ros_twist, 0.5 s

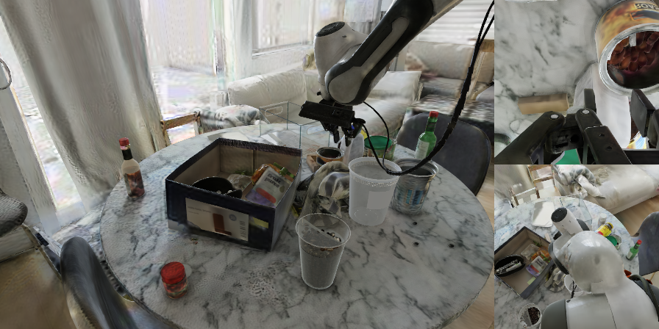R 633 -231 114, 5 -36 -93, 99 13 0, 35. Camera 120 519 491, 71 -53 -46, -62 -79 -3

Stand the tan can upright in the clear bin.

twist: {linear: {x: -0.001, y: -0.001, z: -0.050}, angular: {x: 0.00, y: 0.00, z: 0.00}}
gripper: {position: 0.034}
